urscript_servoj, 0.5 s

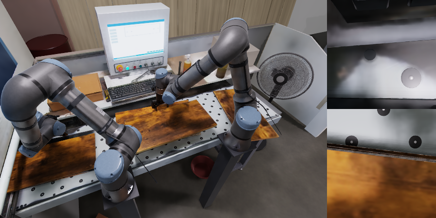R joints -41 -114 -118 -38 90 48, 440 -48 110, 0 0 -100, 1 -100 0, 88. L joints -41 -134 -111 -16 79 52, 534 681 6, 25 -2 -97, -6 -100 1, 88. Camera -390 272 978, 67 -27 -70, -37 -93 0
servoj([-0.7110, -1.9981, -2.0512, -0.6690, 1.5709, 0.8402]) # right
rq_move(0) # right
servoj([-0.7126, -2.3369, -1.9404, -0.2838, 1.3714, 0.8996]) # left
rq_move(0) # left

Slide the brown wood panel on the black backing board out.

servoj([-0.6510, -1.9326, -2.1462, -0.6378, 1.5711, 0.9003]) # right
servoj([-0.6158, -2.2594, -2.0812, -0.2812, 1.4305, 0.9635]) # left
